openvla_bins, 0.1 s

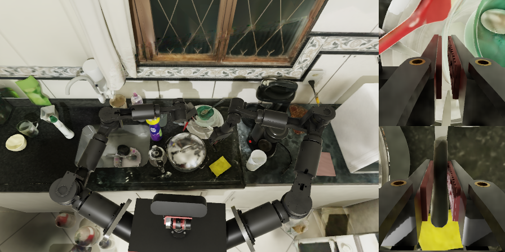R 137 98 1298, -16 36 92, 93 -27 27, 14. L 28 -44 1378, 22 19 96, 79 -61 -6, 6. Camera 1432, 2 -48 -88

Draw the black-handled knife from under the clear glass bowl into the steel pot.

130 128 124 128 128 128 28 128 128 128 128 128 128 4
